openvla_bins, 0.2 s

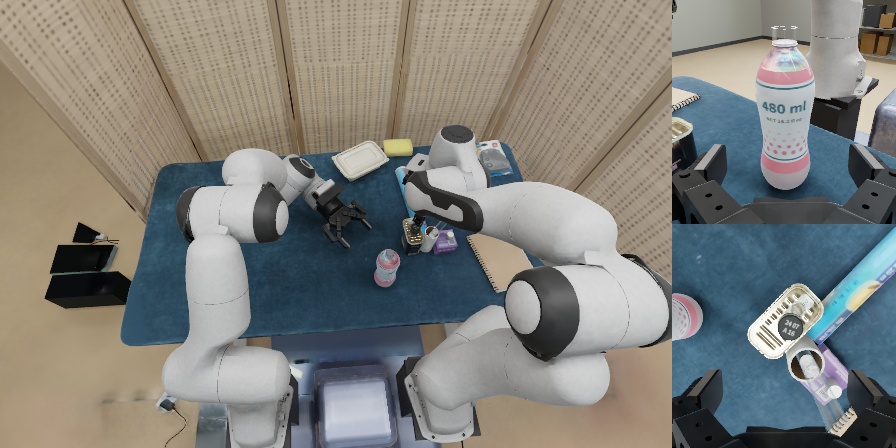R 263 -32 1100, 0 50 87, 59 -70 40, 85. L 70 40 1159, 68 72 -14, -72 61 -33, 85. Camera 1159, -3 -51 -86

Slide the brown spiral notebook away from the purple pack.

145 134 123 128 143 153 255 128 128 128 128 128 128 255
